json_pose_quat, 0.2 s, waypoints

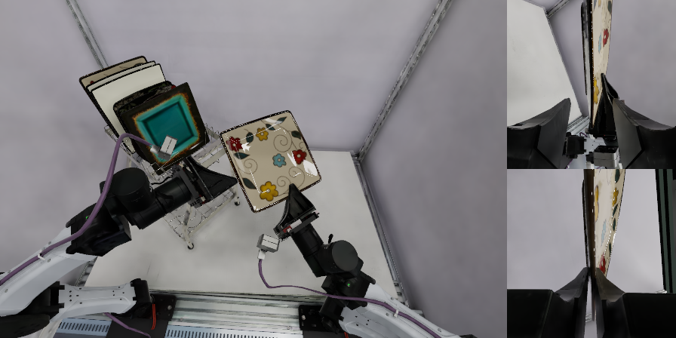R 224 -134 403, 76 57 30, -24 -18 95, 7. L 201 22 459, 72 -69 -9, -33 -46 83, 49. Camera -99 -57 874, 64 3 -77, 6 -100 1
{"right": {"position": [0.224, -0.134, 0.403], "rotation": [0.359, 0.267, 0.529, 0.721], "gripper": 0.007}, "left": {"position": [0.201, 0.022, 0.459], "rotation": [0.516, 0.733, 0.081, 0.436], "gripper": 0.049}}

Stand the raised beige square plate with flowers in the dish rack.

{"right": {"position": [0.223, -0.135, 0.405], "rotation": [0.357, 0.265, 0.525, 0.726], "gripper": 0.000}, "left": {"position": [0.235, -0.004, 0.454], "rotation": [0.522, 0.731, 0.084, 0.431], "gripper": 0.050}}
